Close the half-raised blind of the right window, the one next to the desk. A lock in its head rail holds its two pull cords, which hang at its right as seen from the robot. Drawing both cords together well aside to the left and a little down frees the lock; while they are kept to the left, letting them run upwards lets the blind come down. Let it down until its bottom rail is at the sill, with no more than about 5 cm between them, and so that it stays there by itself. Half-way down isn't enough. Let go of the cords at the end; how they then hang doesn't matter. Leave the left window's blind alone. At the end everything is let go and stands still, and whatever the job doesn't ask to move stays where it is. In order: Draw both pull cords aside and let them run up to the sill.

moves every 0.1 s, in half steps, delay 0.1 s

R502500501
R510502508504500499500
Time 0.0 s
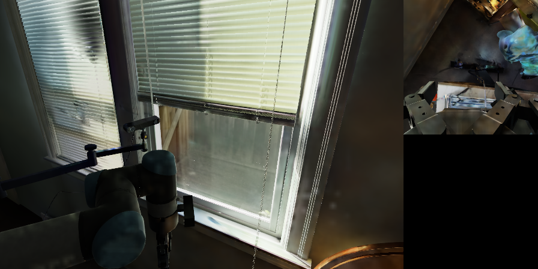C520 R476632358500600498510498401085

R523506517505498497500
R539510528511498493500
R557514540514496490500
R574518550518496490500
R589522561523494486500
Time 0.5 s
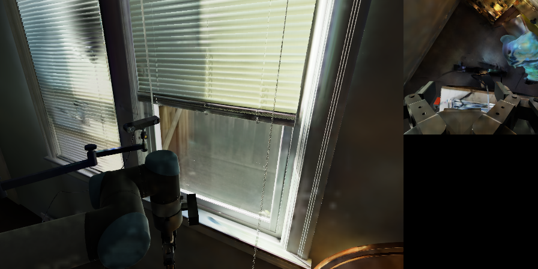C520 R482633361503600503511503401085

R603524568527492483500
R617526575530490480500
R626526581531488476500
R635526585535486473500
R642526587536486471500
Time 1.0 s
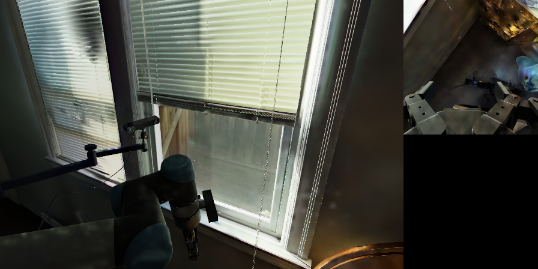C520 R498636373513597518517516403085

R646524587538484468500
R647522584539482464500
R647520582538480462500
R644518577537478458500
R638516572537476456500
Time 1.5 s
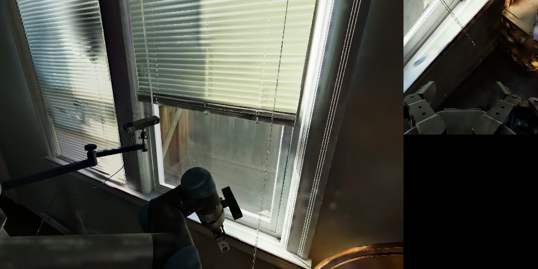C520 R523638387529586541532532411085

R631514566536474452500
R621512560534474451500
R611510552533474449500
R599510544531472447500
R585510537529472448500
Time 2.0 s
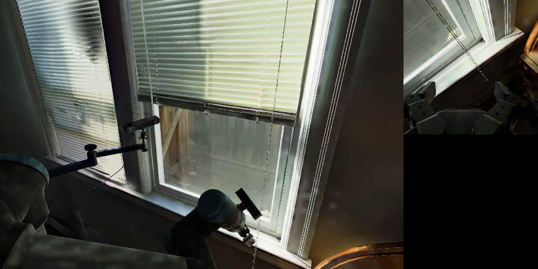C520 R540639395541570558550536421085

R571510530526472446500
R557510523522472447500
R543510516520474446500
R529512511518474446500
R518512508517476449500
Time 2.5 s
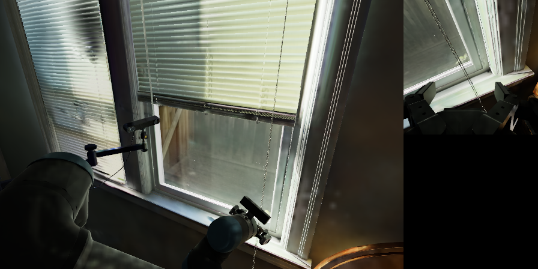C520 R550640399549548573570528434085

R507514504515476451500
R499516502512478454500
R492516500510480456500
R485518497507482459500
R483518496506484464500
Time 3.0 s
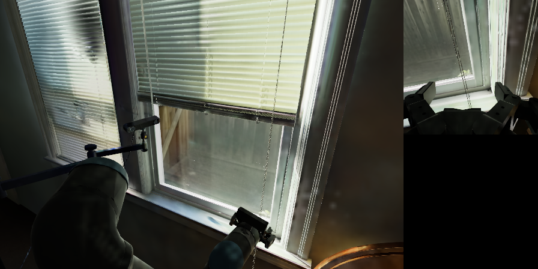C520 R551641400550529582583512445085

R481518496505486468500
R483516496504488474500
R485514495503490479500
R487512497501494485500
R491510498500496492500
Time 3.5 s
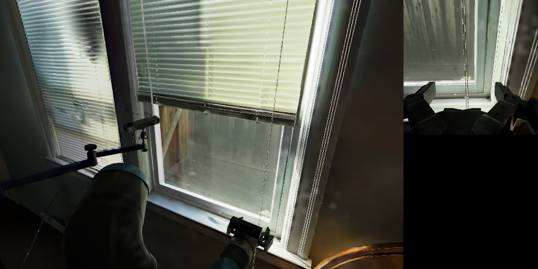C520 R549642400549521585587502450085

R494508499
R496508499
R498506499
R498506499
R498506499
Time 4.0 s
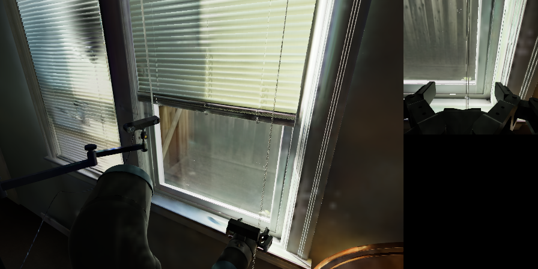C520 R548643400548520585587500451085

R498504500
hold
hold
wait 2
R509484520500500500490
R518468541500500500490
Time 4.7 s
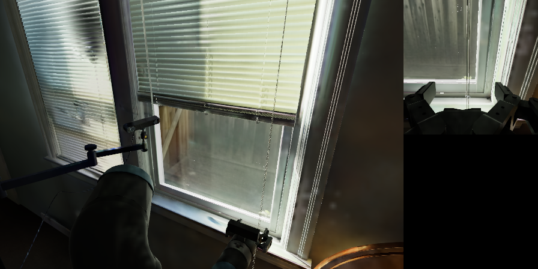C520 R548643400548520585587500451085

R533444570500500500475
R545424594500500500475
R549416601502500500469
R552412605502500500470
R545420592501500498470
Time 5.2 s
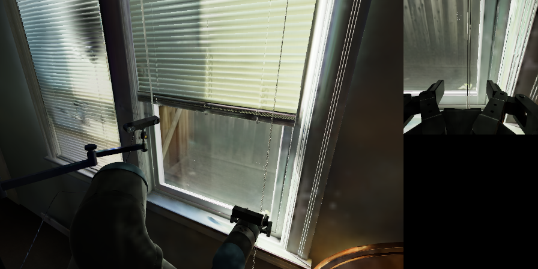C520 R554635411548520585587500451060

R539432579500500498472
R531448560500500500474
R523460546500500500475
R516472531500500500467
R510482518500500500468
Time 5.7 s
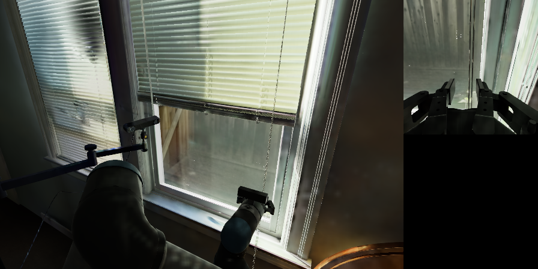C520 R559627421548520585587500451022

R507488511500500500478
R503492505500500500480
R503494503500500500494
R500496502500500500495
R500496502500500500495
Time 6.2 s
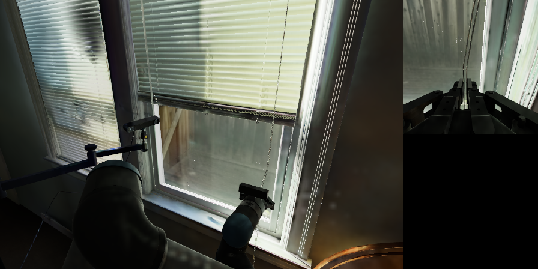C520 R560626422548520585587500451005

hold
hold
R482496512
R437490546
R367480589
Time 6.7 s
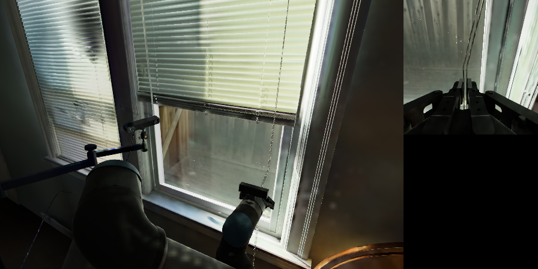C520 R559625423548521585587500451005

R286472627498500500495
R308474609
R254468614
R311476578
R261472575
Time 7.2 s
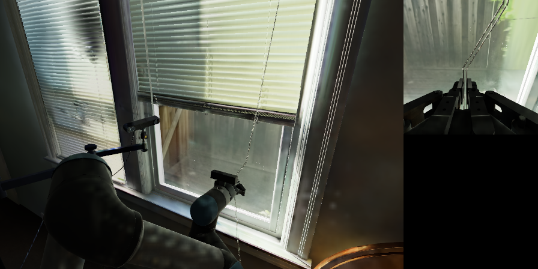C520 R530622440548522585587500451005

R223468564
R270474544
R256474529
R274478511502500500495
R311484500
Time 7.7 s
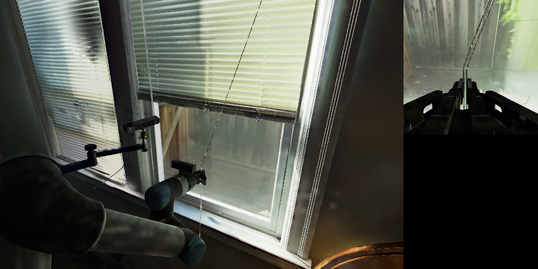C520 R492616449548521585587500451005

R365490495
R416496493
R455502494
R476504495
R487506497
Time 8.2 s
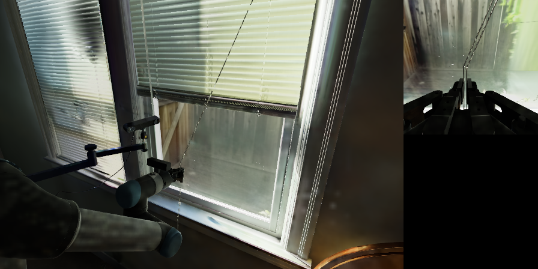C520 R479615448548520585587500451005

R493506497
R496506499
R496506499
R498506499
R498506499
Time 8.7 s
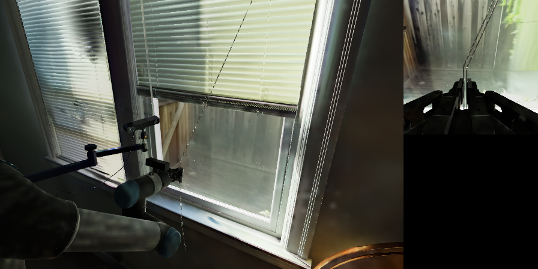C520 R479615448548520585587500451005

R507480494
R518452490
R533412482
R544380477
R555352472
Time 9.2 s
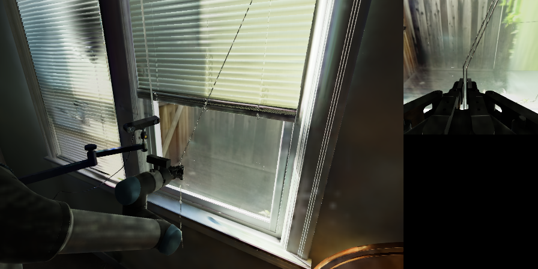C520 R481608447548520585587500451005

R561334471
R548368476
R549362474
R551358473
R557342472
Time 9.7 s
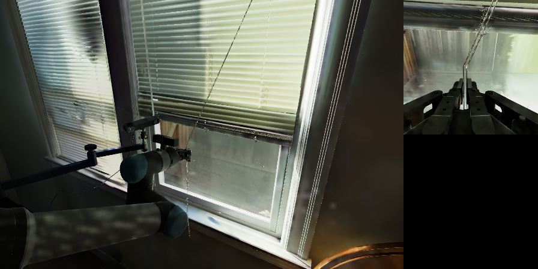C520 R489587444548521585587500451005

R562328469
R549364474
R549360474
R551356473
R557342472
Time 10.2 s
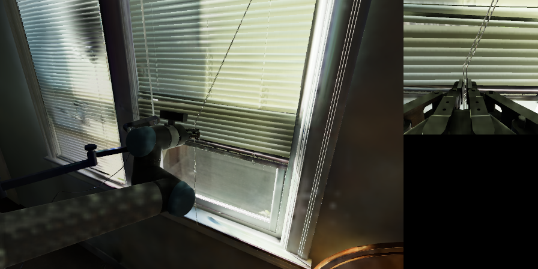C520 R497565440548521585587500451005

R562330469
R549366474
R549362474
R551356471
R557342472
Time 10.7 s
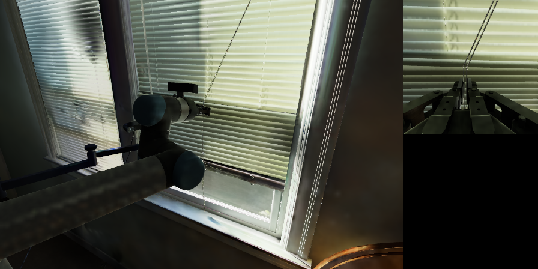C520 R505542436548520585587500451005

R565330470
R552368475
R554366475
R556362474
R559350474
